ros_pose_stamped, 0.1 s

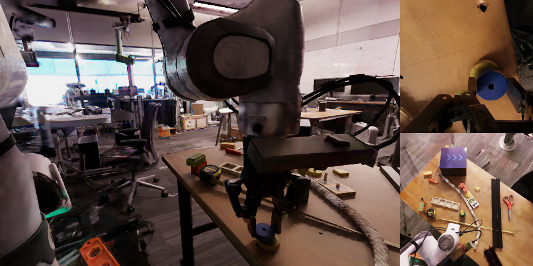R 343 -144 28, 1 0 -100, -85 53 -1, 35. Camera 69 -308 265, 62 75 -22, 77 -64 -3
pose: {position: {x: 0.3427, y: -0.1441, z: 0.0282}, orientation: {x: -0.487, y: 0.874, z: -0.003, w: 0.002}}
gripper: {position: 0.0355}

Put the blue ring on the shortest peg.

pose: {position: {x: 0.3455, y: -0.1435, z: 0.0950}, orientation: {x: -0.484, y: 0.875, z: -0.003, w: 0.001}}
gripper: {position: 0.0252}
